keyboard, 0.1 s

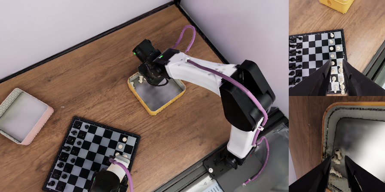R 26 707 355, -16 93 33, 69 34 -64, 31. L -80 638 -22, 16 85 51, 93 5 -37, 25. Camera 750, 1 94 34, 100 -2 0

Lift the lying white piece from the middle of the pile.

R> f2 L> r6 w7 i3 e2
